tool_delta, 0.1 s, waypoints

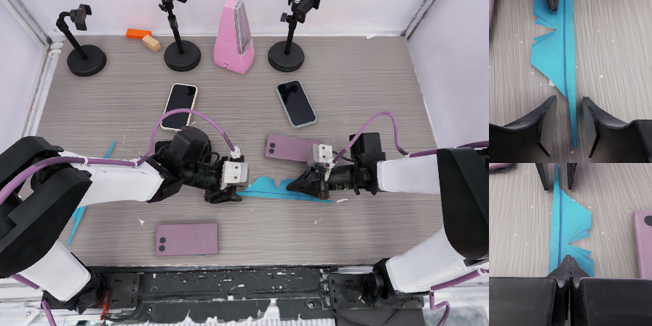R 127 687 222, -95 32 4, 6 8 99, 0. L -4 690 211, 86 51 -7, -7 -1 -100, 32. Camera 709, 1 92 38, 100 -1 0

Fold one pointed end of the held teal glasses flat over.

R496503500498496497500 L497502499500499499499
